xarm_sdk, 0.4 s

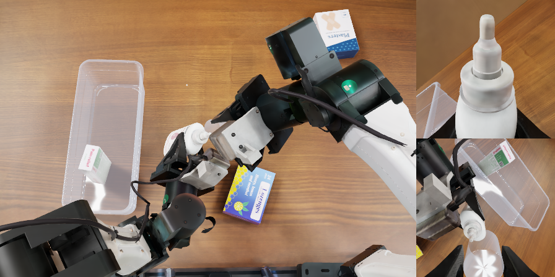R 236 1 258, 2 67 -74, 70 52 49, 29. L 256 62 120, 97 -13 -20, -22 -79 -58, 35. Camera 6 38 904, 31 -2 -95, -2 -100 1
right.set_servo_cartesian([236.0, 1.3, 258.4, 146.3, -27.4, 143.6])
right.set_gripper_position(260)
left.set_servo_cartesian([255.8, 62.1, 120.1, -108.9, -52.4, -82.4])
left.set_gripper_position(313)

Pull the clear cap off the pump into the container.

right.set_servo_cartesian([236.5, 1.8, 276.4, 142.8, -27.1, 145.3])
right.set_gripper_position(209)
left.set_servo_cartesian([256.0, 71.5, 117.5, -108.7, -51.7, -80.7])
left.set_gripper_position(259)
